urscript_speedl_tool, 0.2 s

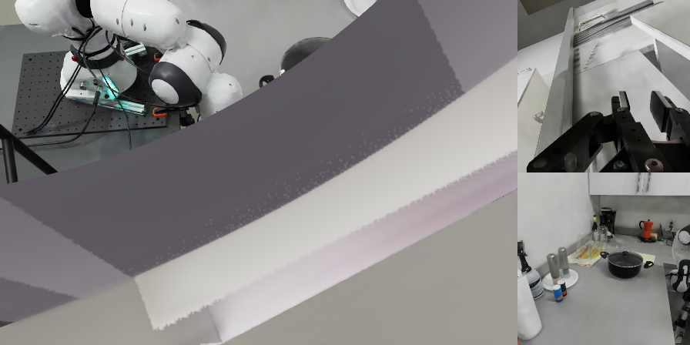R -300 1247 309, -79 8 -61, 28 93 -24, 27. Camera 1100, 0 92 38, 100 0 0

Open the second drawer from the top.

speedl(in_tool([-0.062, 0.119, 0.002, -0.35, -0.06, 0.34]), a=5)
rq_move(174)
